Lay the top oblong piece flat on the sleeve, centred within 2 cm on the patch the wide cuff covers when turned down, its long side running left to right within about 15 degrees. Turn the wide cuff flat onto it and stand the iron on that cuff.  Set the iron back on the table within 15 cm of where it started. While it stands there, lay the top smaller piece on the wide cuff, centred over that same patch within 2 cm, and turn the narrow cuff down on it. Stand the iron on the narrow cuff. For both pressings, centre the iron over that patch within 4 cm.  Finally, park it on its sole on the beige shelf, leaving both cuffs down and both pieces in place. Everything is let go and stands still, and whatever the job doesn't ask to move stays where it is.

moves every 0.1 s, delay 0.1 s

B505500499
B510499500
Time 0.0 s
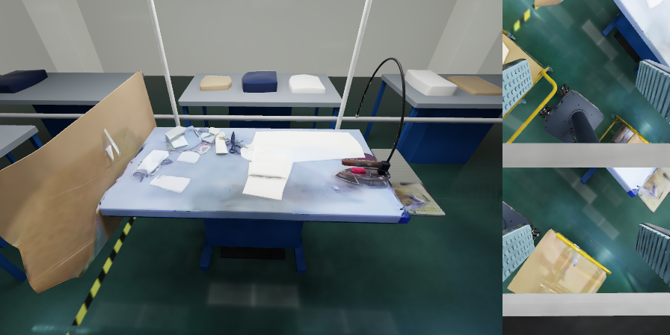C539 R622571312499595532576480562086 L375571312501595532573477564086 E500539

B515498500
B518498500
B518498500
B518498500
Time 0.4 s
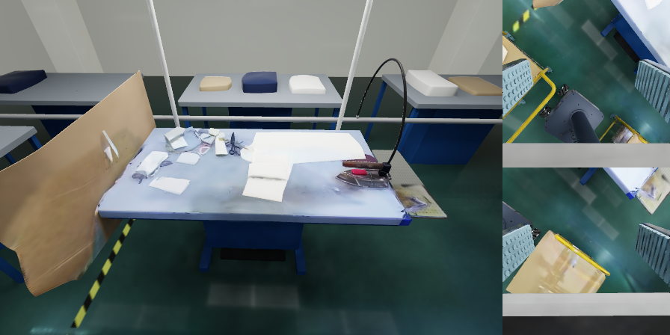C539 R624571310499595532576480561086 L377571312501595532574477564086 E500539

B518497500
B518497500
B518497500
B518497500
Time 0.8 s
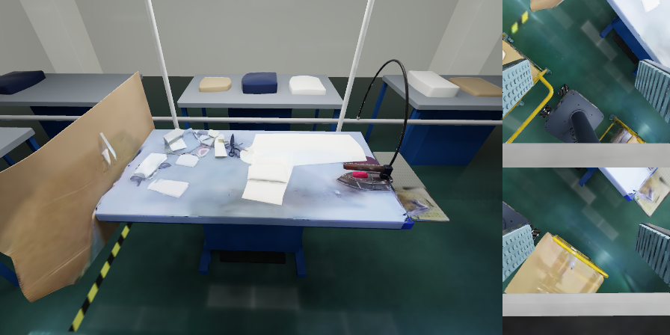C539 R623569315499595532576480562086 L375569315501595532573477565086 E500539

B518497500
B518497500
B519497500
B519497500
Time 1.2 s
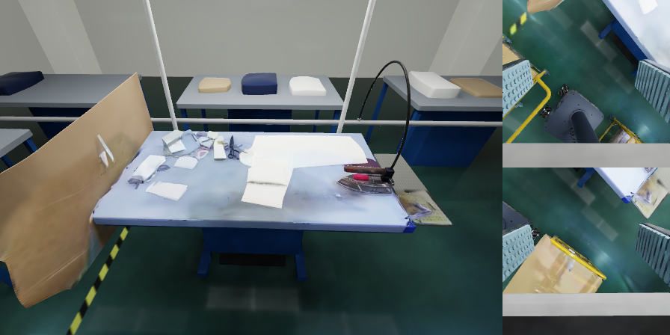C539 R622569315499595532576480562086 L375570314501595532573477565086 E500539

B519497500
B518497500
B518497500
B518497500
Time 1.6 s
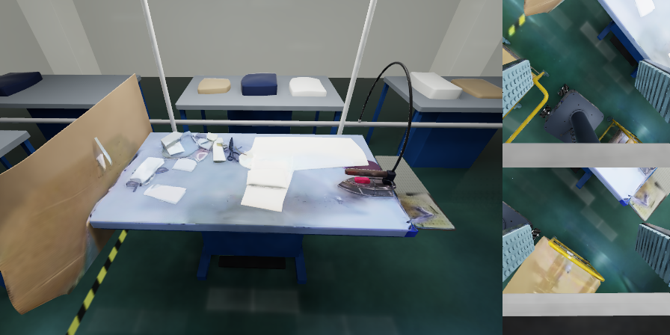C539 R623570312500595532577480561086 L376570316501595532574477563086 E500539

B518498500
B518498500
B518498500
B518497500
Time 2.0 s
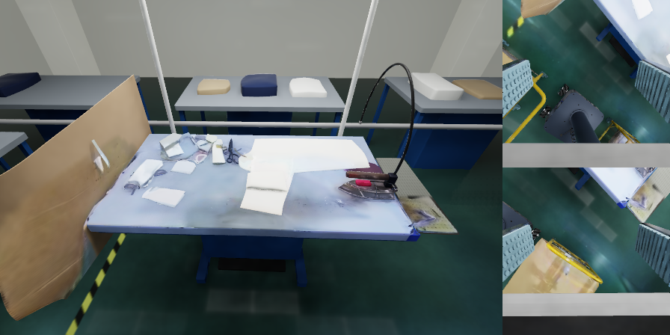C538 R620570314499595532576480562086 L373571312501595532573477565086 E500539

B518497500
B518497500
B519497500
B519497500
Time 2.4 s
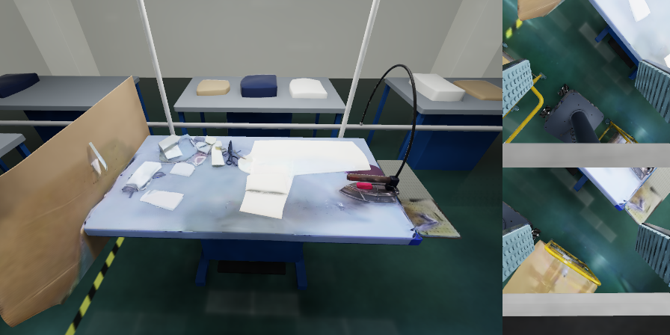C539 R621569315499595532576480562086 L374570315501595532573477564086 E500539

B519497500
B518497500
B518497500
B518497500
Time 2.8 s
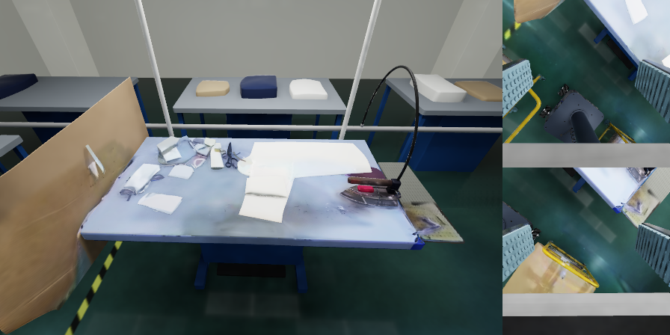C538 R622568316499595532576480562086 L375568316501595532573477564086 E500539

B518497500
B518497500
B518497500
B518497500
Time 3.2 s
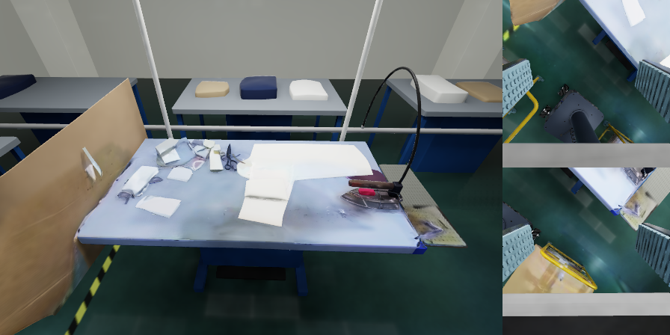C538 R622569315499595532576480562086 L375570316501595532573477564086 E500539

B518497500
B518497500
B518498500
B518498500
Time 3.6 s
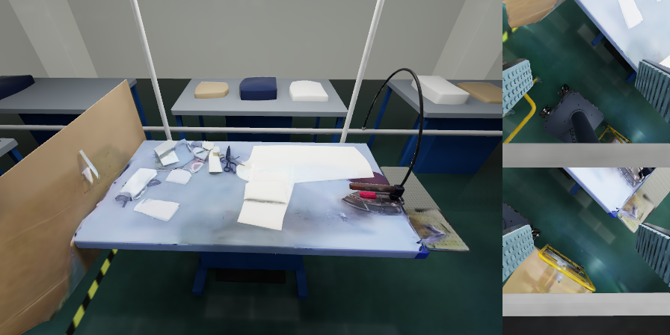C539 R618565313499595532576480562086 L371566312501595532573477565086 E500539

B519498500
B519497500
B519497500
B518497500
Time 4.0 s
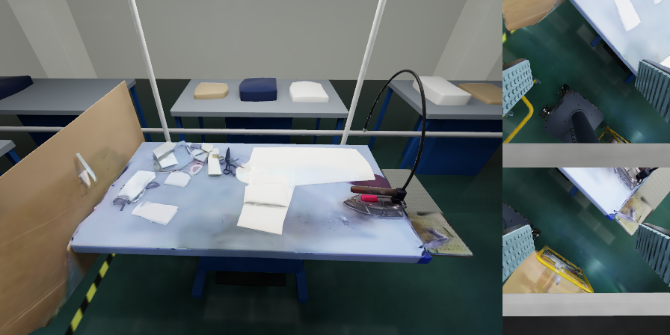C539 R623574309500595532577480561086 L376574313501595532574477563086 E500539

B518497500
B518497500
B518497500
B518497500
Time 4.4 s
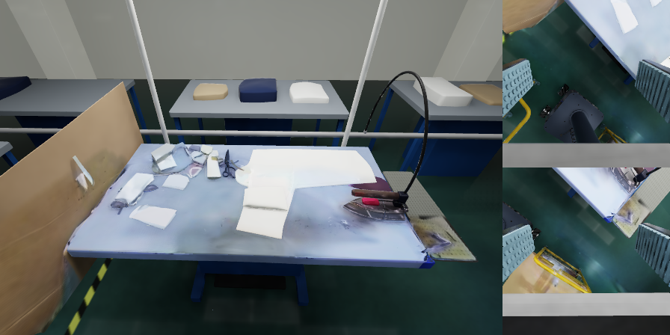C538 R621571316500595532577480561086 L374571319501595532574477563086 E500539

B518497500
B518497500
B518497500
B518497500
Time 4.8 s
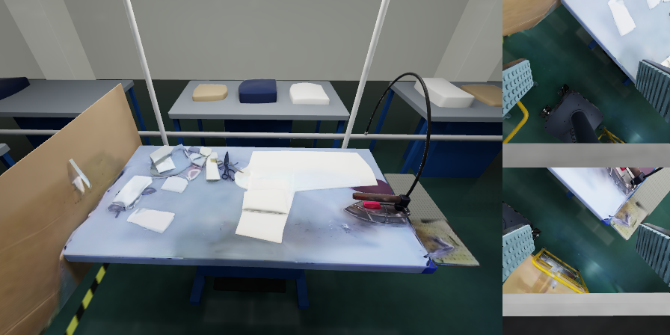C539 R622569310499595532576480562086 L375569311501595532573477564086 E500539

B518497500
B518497500
B519497500
B519497500
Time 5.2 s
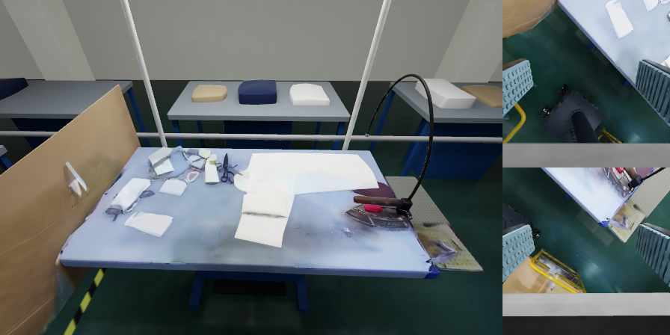C538 R623570314499595532576480561086 L375571315501595532573477564086 E500539

B519498500
B518498500
B518498500
B518497500
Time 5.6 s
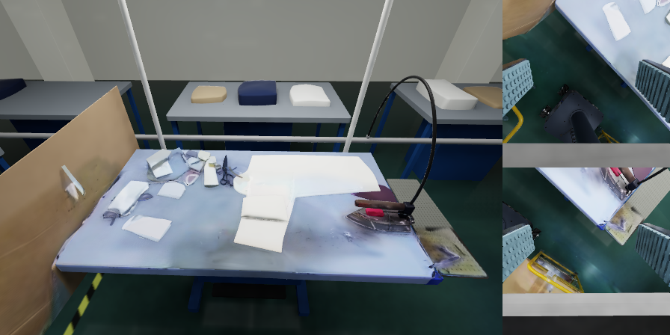C539 R624569315499595532576480562086 L376570315501595532573477564086 E500539

B518497500
B518497500
B518497500
B518497500
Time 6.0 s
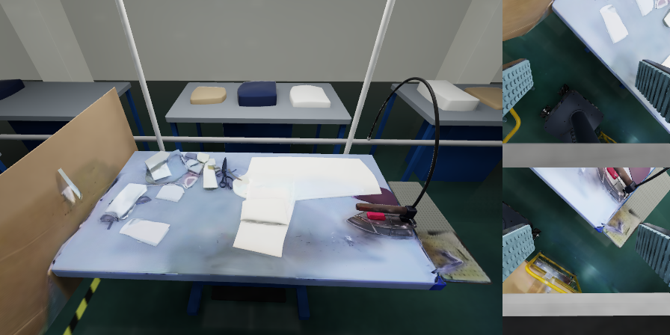C540 R625568313499595532576480561086 L378569314501595532573477564086 E500539

B518497500
B518497500
B519497500
B519497500
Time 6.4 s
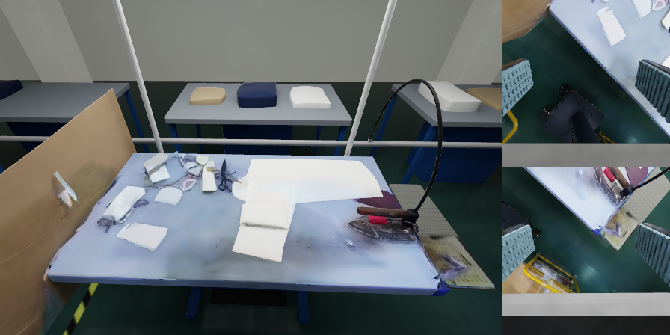C539 R624569314499595532576480562086 L377569314501595532573477565086 E500539

B519497500
B518497500
B518497500
B518497500
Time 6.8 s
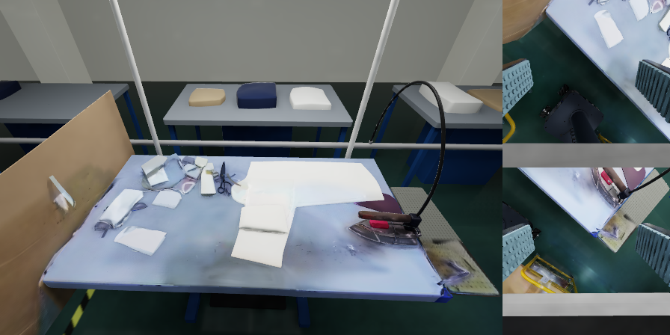C539 R622568315499595532576480561086 L375568316501595532573477564086 E500539

B518497500
B518498500
B518498500
B518498500
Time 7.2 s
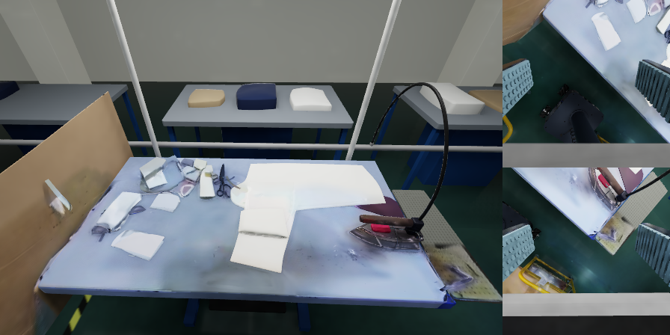C539 R622568313499595532576480562086 L375569313501595532573477564086 E500539

B518497500
B518497500
B519497500
B519497500
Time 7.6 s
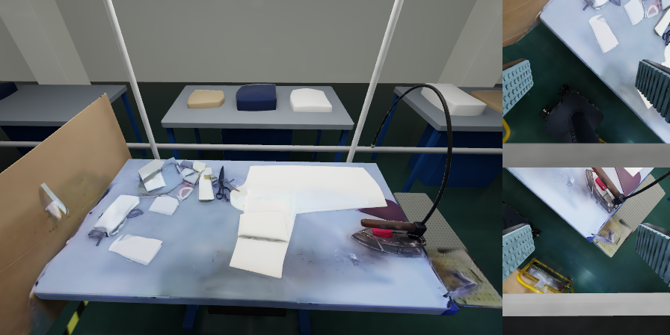C539 R623570314499595532576480561086 L375571315501595532573477564086 E500539

B519497500
B518497500
B518497500
B518497500
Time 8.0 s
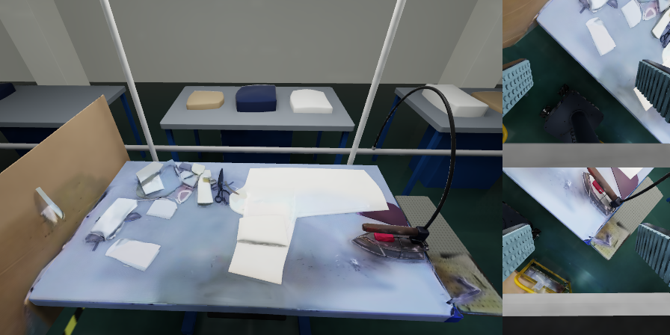C539 R621569312499595532576480562086 L374570311501595532573477565086 E500539

B518497500
B518497500
B518497500
B518497500
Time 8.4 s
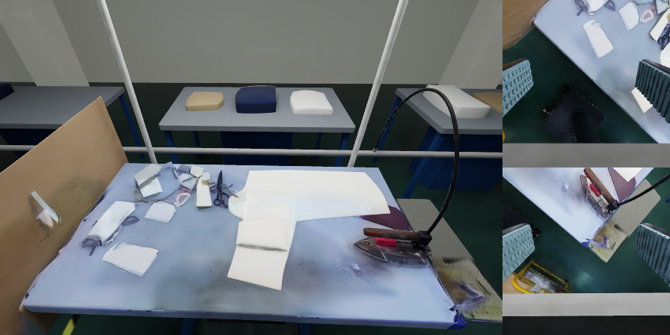C539 R619567313499595532575480562086 L372567311501595532572477565086 E500539

B518497500
B518497500
B518498500
B519498500
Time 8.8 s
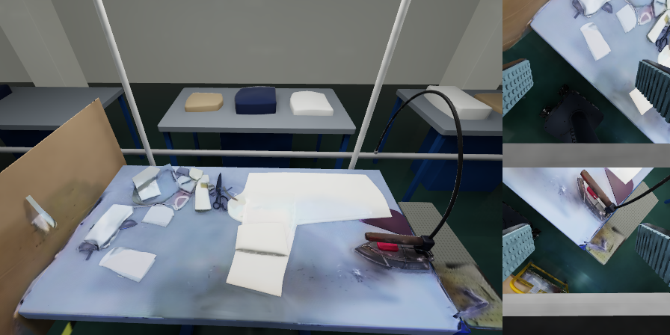C539 R621570313499595532577480561086 L374570315501595532574477564086 E500539

B519498500
B519497500
B518497500
B518497500
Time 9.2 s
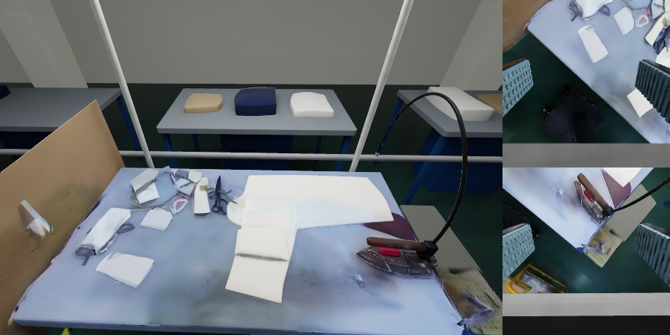C538 R622569316499595532576480562086 L375570316501595532573477564086 E500539

B518497500
B518497500
B518497500
B518497500
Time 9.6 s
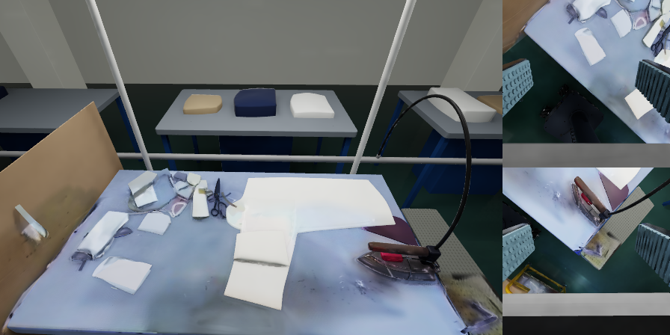C539 R620573312499595532576480561086 L373573314501595532573477564086 E500539

B518497500
B518497500
B518497500
B518497500
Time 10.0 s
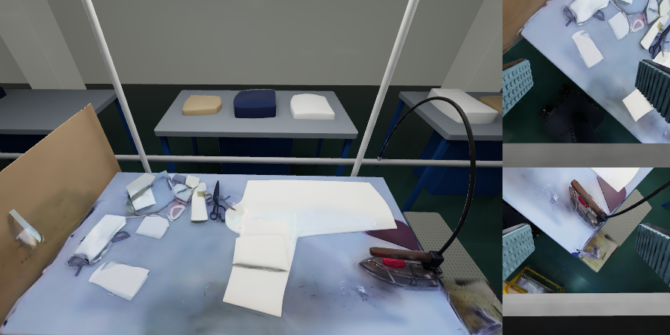C539 R625569313499595532576480562086 L377570314501595532573477564086 E500539

B519497500
B519497500
B519497500
B518497500
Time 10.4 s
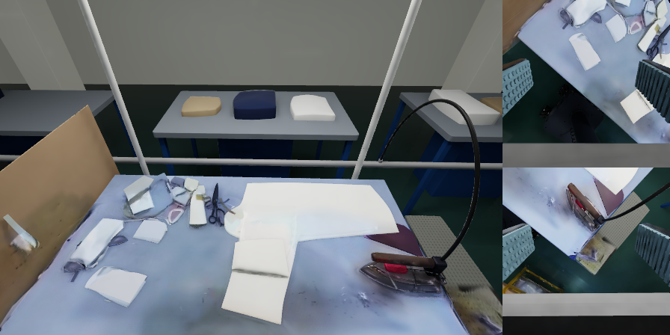C539 R623572315499595532575480562086 L376573313501595532572477565086 E500539

B518498500
B518498500
B518498500
B518497500
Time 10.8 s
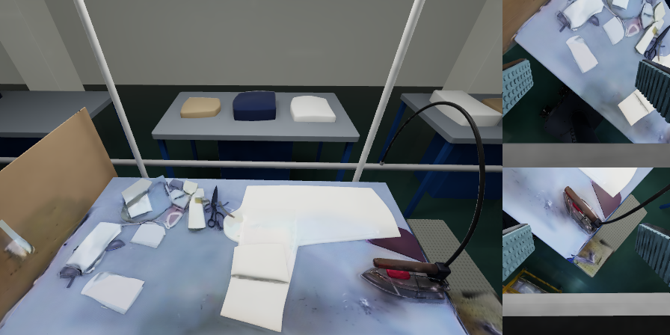C539 R622568317499595532576480562086 L375568317501595532573477565086 E500539

B518497500
B518497500
B518497500
B513498500
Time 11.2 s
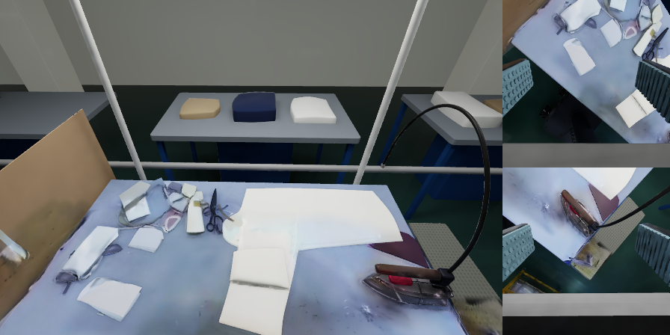C538 R622569312499595532576480561086 L375570313501595532573477564086 E500539

B509498500
hold
hold
hold
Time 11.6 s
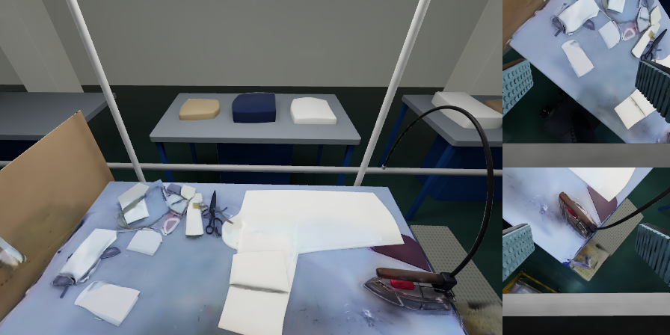C539 R623570313499595532576480561086 L375571314501595532573477564086 E500543

E500590
E500590
E500545
E500509
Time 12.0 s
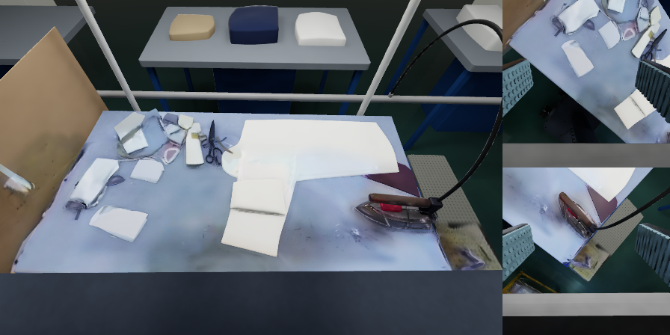C555 R626564312499595532577480561086 L378564315501595532574477564086 E500556

hold
hold
L500506501499499500500
L501513501499498500500
L502527503497495499500
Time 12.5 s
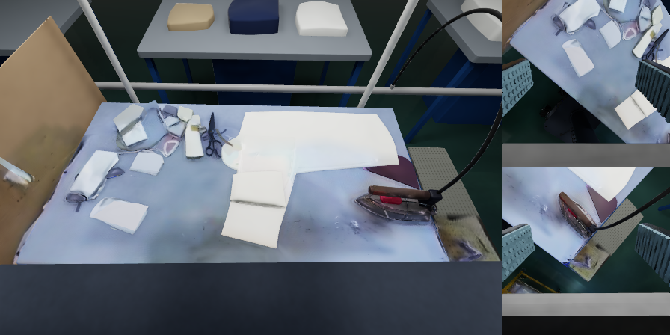C557 R626564312499595532577480561086 L379567315501595531573478565086 E500557

L503539504495492498500
L503552505494491499500
L503560506493490499500
L504562506492489498500
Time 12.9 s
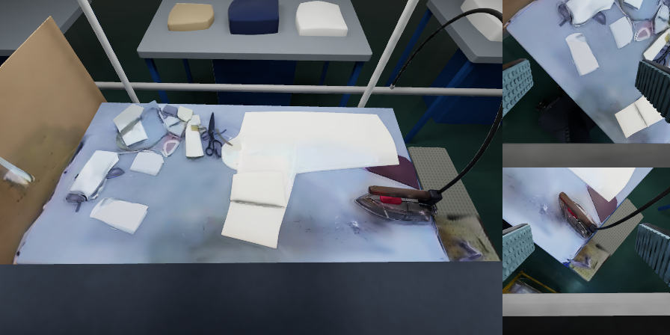C557 R626563312499595532577480561086 L380588317499597523562483576086 E500557

L505562506493489498500
L504563505493489498500
L504563505492489498500
L504562506492489498500
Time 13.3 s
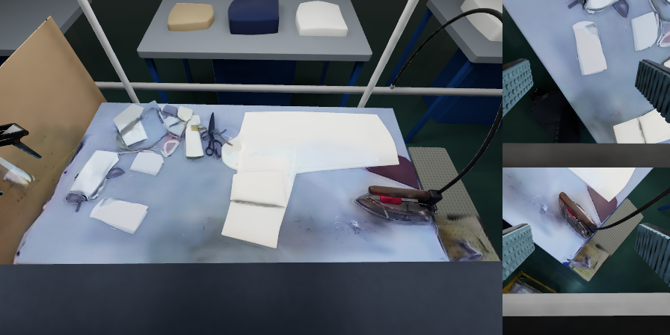C557 R626563312499595532577480561086 L382614320499599512547490588086 E500557

L505563505493490498500
L505562505493490499500
L504563504492489499500
L503562503495494499492
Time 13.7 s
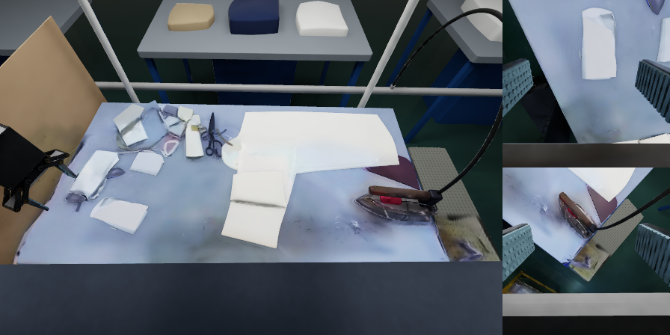C557 R626563312499595532577480561086 L384641323500600501531499595086 E500557

L503562501498498499492
L503562500499499500485
L501563499499500500492
L500556499500500500490
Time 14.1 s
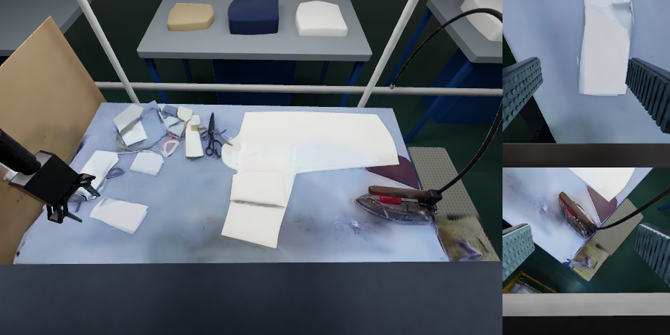C557 R626564312499595532577480561086 L384668324501600500529500596068 E500557

L501548498500500500495
L501532499500500500495
L501519499
L500509499
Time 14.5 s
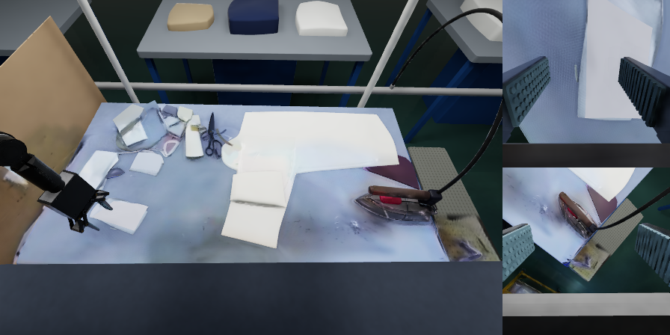C557 R626563312499595532577480561086 L384683324501600500529500596062 E500557

hold
hold
hold
L503503501499501500488
L505506501499501500488
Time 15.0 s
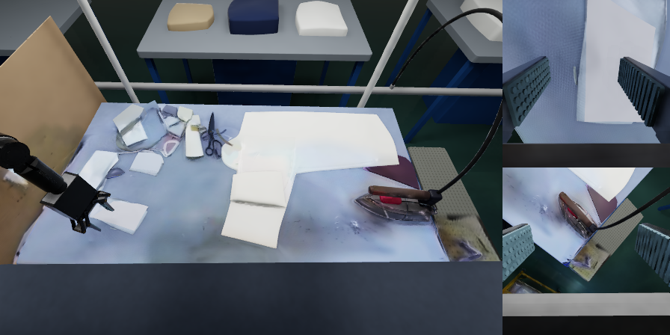C557 R626563312499595532577480561086 L385684324501600500529500596057 E500557

L507508500500501500477
L507510500500501500487
L505509500500501500487
L503508500
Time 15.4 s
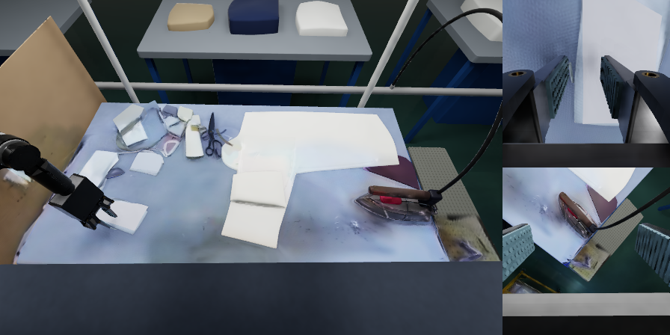C557 R626563312499595532577480561086 L387688324501600499530500595029 E500557

L501507500
L501505500
L501503500
hold
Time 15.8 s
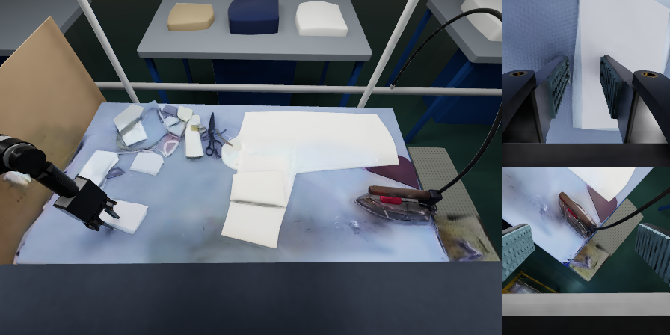C557 R626563312499595532577480561086 L388690324501600499531500595029 E500557

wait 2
L499501500
hold
L499502500
hold
L500501500
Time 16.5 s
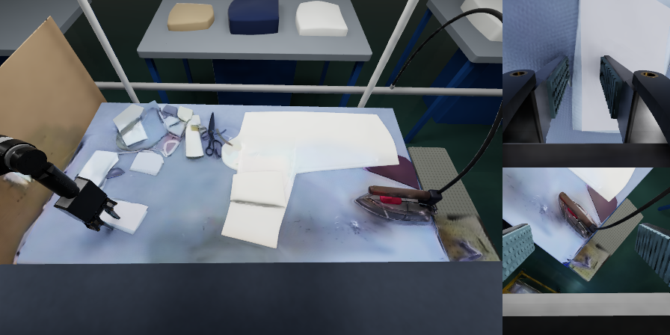C557 R626563312499595532577480561086 L387691324500600499530500595029 E500557

L500502500
L500503500
L500500500
L500500500
L500500499
L500499500
L499498500
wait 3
L500501500500500500479
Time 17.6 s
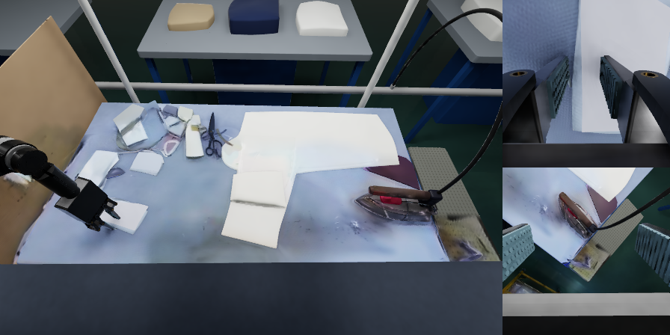C557 R626563312499595532577480561086 L387691324500600499530500595029 E500557

L500501500500500500479
L500493501500500500489
L501487501
L501474503
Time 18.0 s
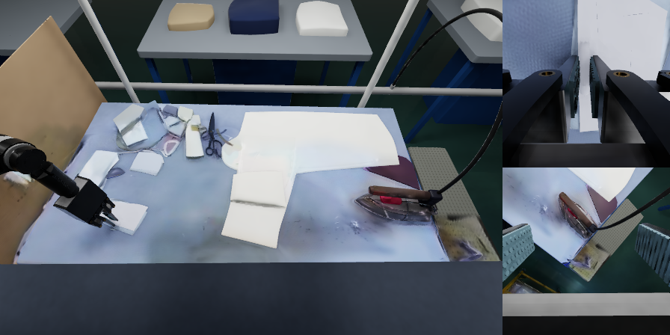C557 R626563312499595532577480561086 L388688324500600499530500595008 E500557

L501463504
L501455504
L502451504
L514462506
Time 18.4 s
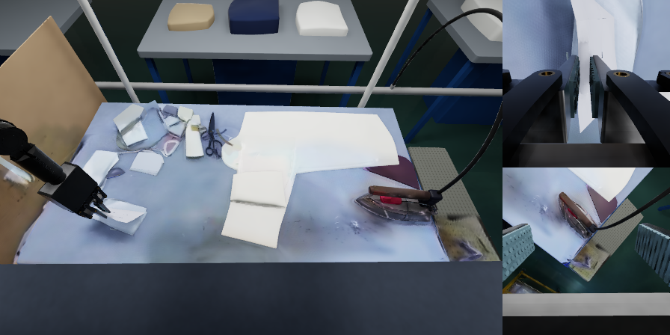C557 R626563312499595532577480561086 L388670325500600499530501595008 E500557

L525474506501499500500
L543486506501498500500
L556495507500498500500
L561498507500499500500
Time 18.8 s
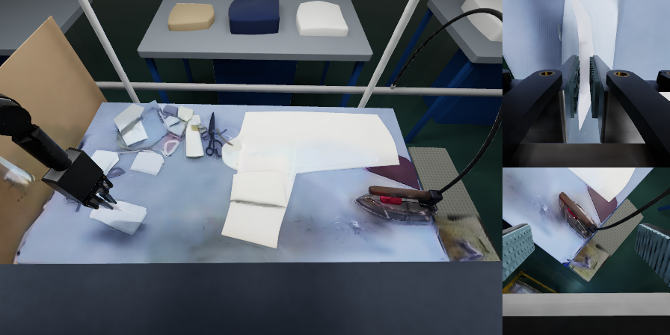C557 R626564312499595532577480561086 L405663328501600500527500596008 E500557

L564499506500499500500
L564499506500499500500
L564499506500499499500
L565499506500499499500
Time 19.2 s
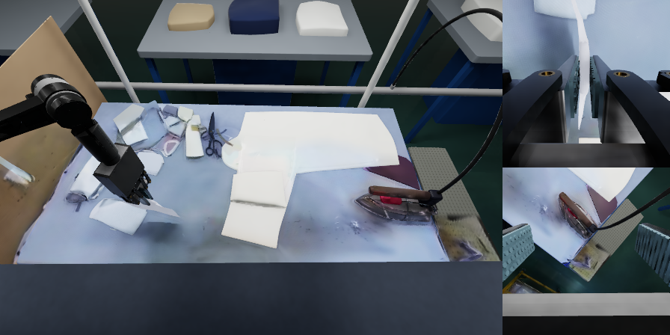C557 R626564312499595532577480561086 L432662330501600500523500597008 E500557

L564499506500498500500
L564498506
L565498506500499500500
L564499505500498500500
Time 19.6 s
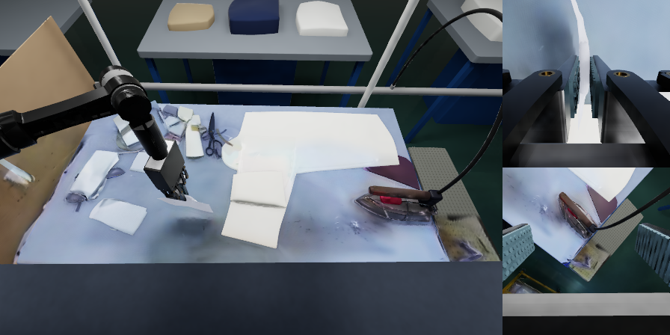C557 R626564312499595532577480561086 L458662333501600500519500598009 E500557

L565499505500499500500
L557498504500499500500
L550499503500499500500
L534500502
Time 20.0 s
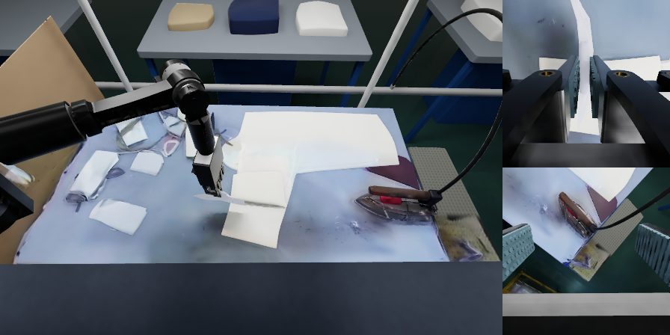C557 R626564312499595532577480561086 L482661336500600500516500599009 E500557

L520500501500499500500
L510500500
L503500500
hold
